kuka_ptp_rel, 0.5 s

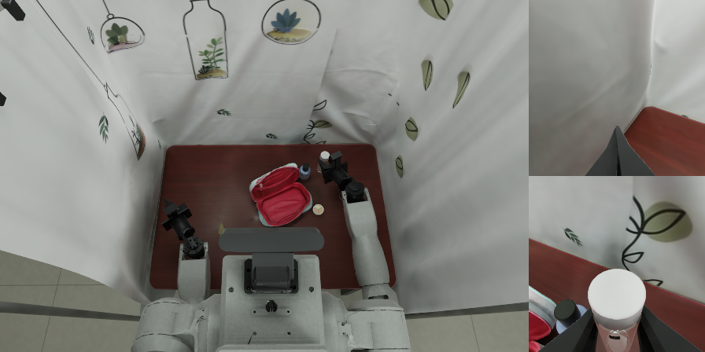R joints 3 -20 3 99 -12 -23 22, 626 -233 133, 84 41 -35, 44 -90 0, 33. L joints -30 1 4 -126 3 11 -32, 430 360 217, 83 56 -7, 56 -83 -4, 0. Camera 5 10 1346, 41 0 -91, -2 -100 -1

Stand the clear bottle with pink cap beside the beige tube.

R: PTP_REL {A1 1.31, A2 -0.86, A3 0.01, A4 1.86, A5 -0.48, A6 -0.64, A7 0.62}
R: GRIP(22.5)
